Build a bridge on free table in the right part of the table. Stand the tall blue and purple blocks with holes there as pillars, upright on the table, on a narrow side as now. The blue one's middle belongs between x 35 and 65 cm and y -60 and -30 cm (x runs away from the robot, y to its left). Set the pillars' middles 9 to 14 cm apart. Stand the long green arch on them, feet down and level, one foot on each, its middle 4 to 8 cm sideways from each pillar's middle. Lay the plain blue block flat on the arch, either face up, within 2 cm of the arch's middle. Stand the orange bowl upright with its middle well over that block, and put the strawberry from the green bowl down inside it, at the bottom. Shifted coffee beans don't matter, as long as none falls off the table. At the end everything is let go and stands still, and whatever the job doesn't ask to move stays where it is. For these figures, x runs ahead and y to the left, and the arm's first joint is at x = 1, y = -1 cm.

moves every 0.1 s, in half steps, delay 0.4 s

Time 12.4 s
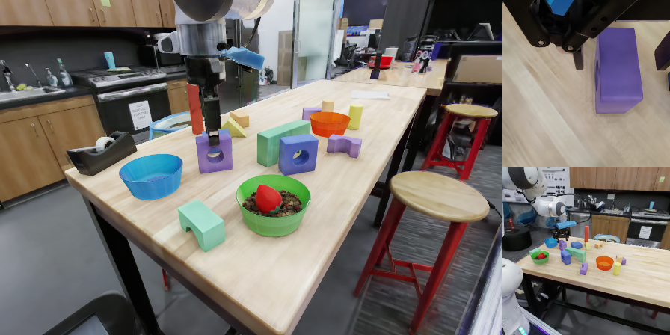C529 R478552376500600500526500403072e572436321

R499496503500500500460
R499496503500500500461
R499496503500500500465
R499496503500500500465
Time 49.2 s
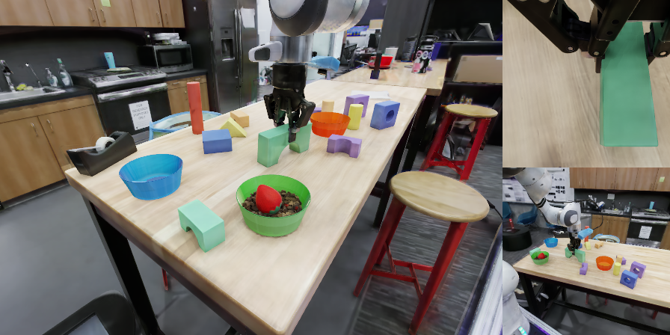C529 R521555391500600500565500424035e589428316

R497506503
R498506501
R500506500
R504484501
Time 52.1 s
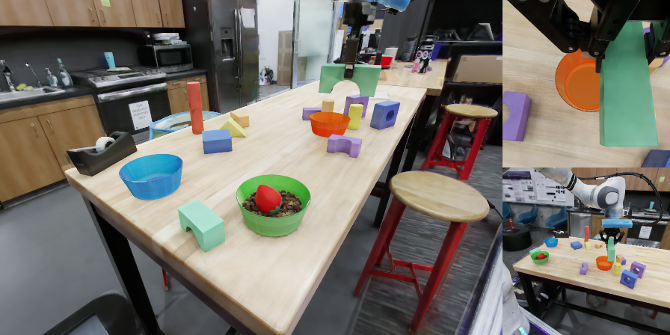C529 R570526433501600503453503412035e598428319

R560490548495550508490
R561494550495546508490
R550496544495538508490
R547506541495530508490
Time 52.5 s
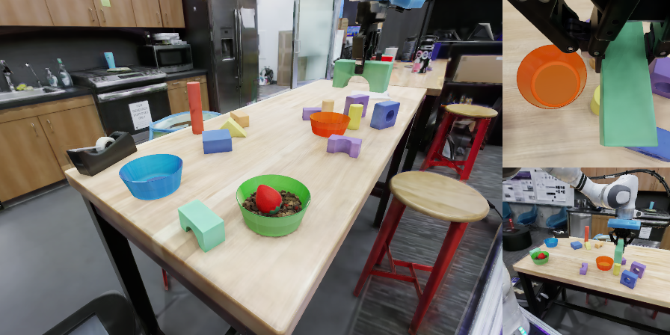C529 R582525442503600502431504428035e599430325

R538512535495522508490
R532516531495516508490
R527514527495512508490
R512502517495508508490
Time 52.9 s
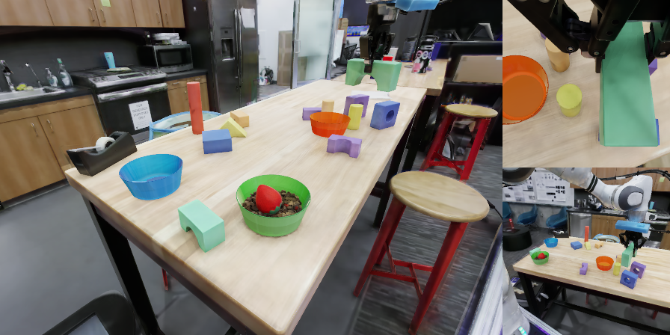C529 R592526450503600502416504445035e599432331

R501504508497504510490
R494504500497502510490
R490506497497502510490
R492506496499502509490
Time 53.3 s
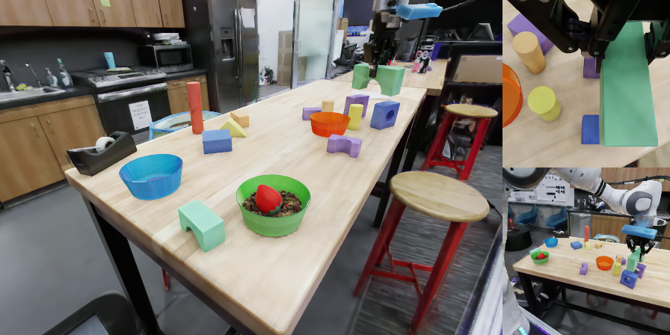C529 R599530455504600501412504452035e598436337

R493506498500502511490
R493506498500502511490
R495506498500500511490
R495504498500500511490
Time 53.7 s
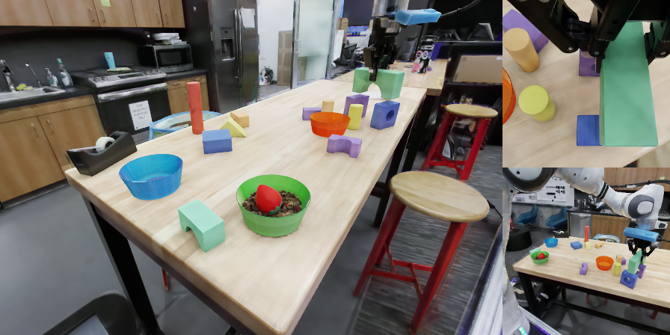C529 R600533456504600500412504453035e598437340

R492498496502500510490
R492494495502500510490
R494492494499500509490
R493492492499500509490
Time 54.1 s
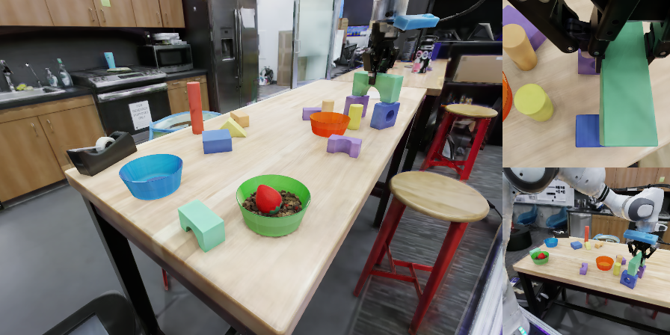C529 R600536457504600500411503454035e598438341

R493492492499500509490
R493492492499500509490
R493492492499498509490
R495492491500498506490
R495492493
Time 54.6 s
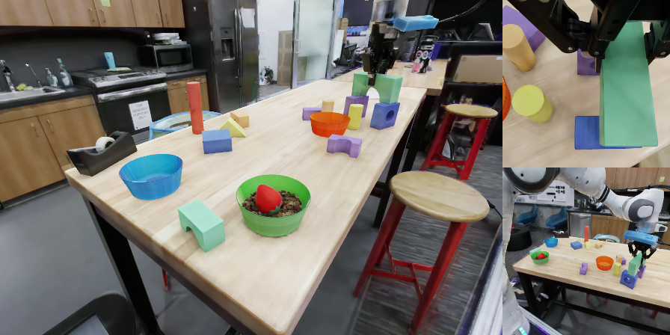C529 R600536457504600500411503454035e598438341

R495492491
R495492491
R497494491
R499496492
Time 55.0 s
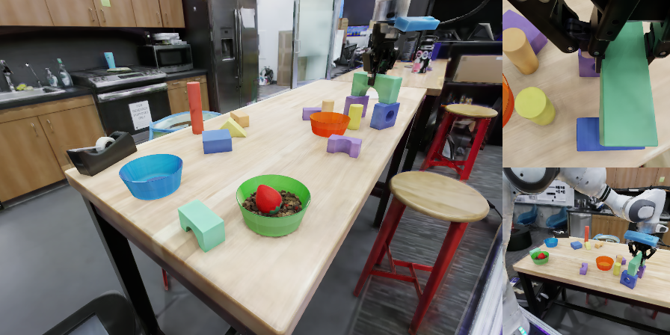C529 R600536457501600500411501454035e598438341

R502498493
R502500495
hold
hold
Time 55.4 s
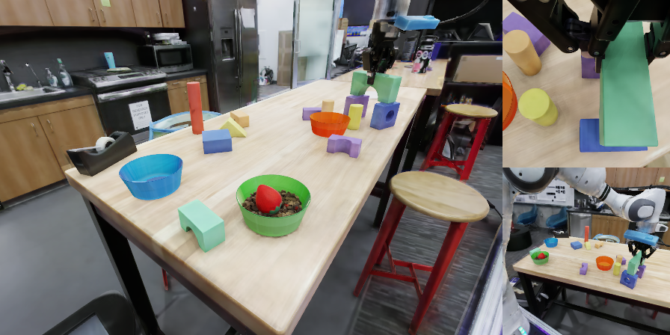C529 R599535457500600500411500454035e598438341

hold
hold
hold
R501500502500500500535
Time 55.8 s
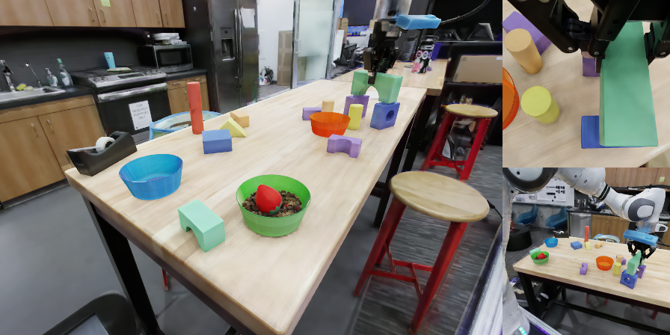C529 R599535456500600500411500454035e599437340

R501500502500500500535
R501500502500500500535
R501500502500500500526
R501500502500500500517
R501500502500500500508
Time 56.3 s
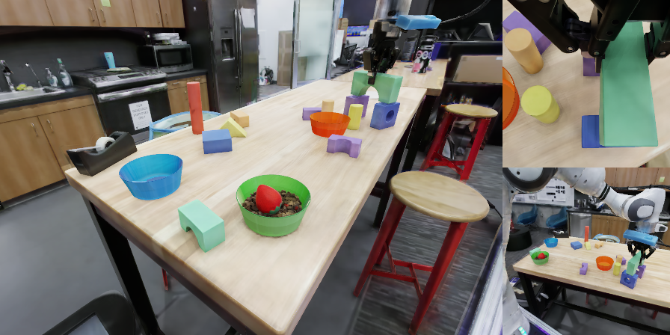C529 R599535456500600500411500454039e599437340

hold
hold
hold
hold
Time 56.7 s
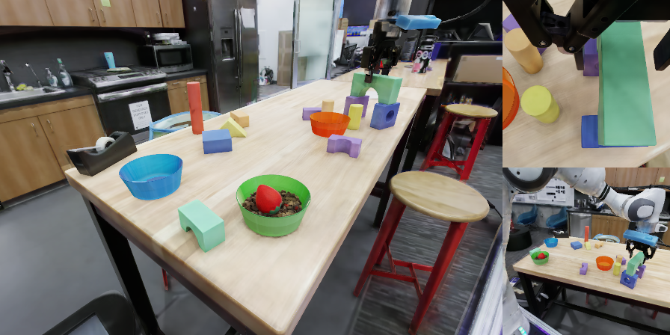C529 R599535456500600500411500454070e599437340

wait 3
R501478502
R501456502
R483438495
R467428486
R442442476499500498513
R426458465499502496512
R414474461499504496509
R440488469500506494500
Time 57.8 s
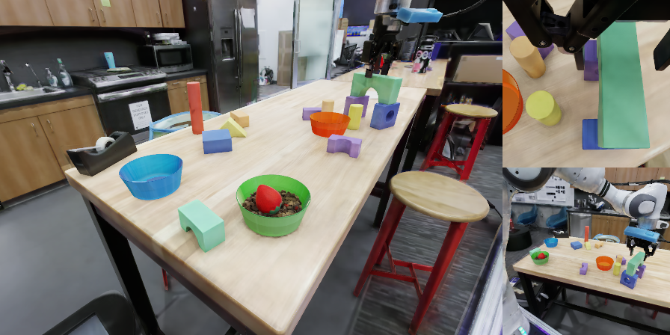C529 R599530456499600500412499453070e599437339

R445498465500506494507
R443504461499508492507
R432504454500508494505
R446504462502508493500
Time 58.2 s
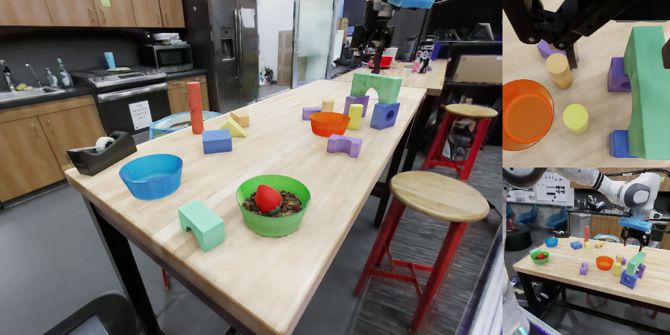C529 R587523453497600500412497453083e598435335

R443506461502508493500
R440508462502510493500
R430510459504510492500
R446510468504508492500
